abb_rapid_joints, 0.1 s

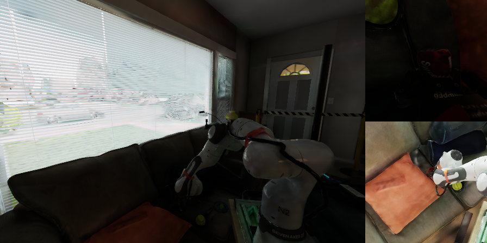R joints -74 82 24 -92 -19 168 -8, 433 -396 26, 28 18 -94, 64 70 32, 76. Camera 245 458 833, 15 -97 -17, -99 -15 -1
MoveAbsJ [-74.0,81.9,23.6,-91.6,-19.4,167.6,-7.7], vmax, fine, tool0;
g_MoveTo 75.8;

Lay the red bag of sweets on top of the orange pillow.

MoveAbsJ [-76.4,75.9,24.3,-98.0,-19.7,167.5,-7.1], vmax, fine, tool0;
g_MoveTo 35.1;
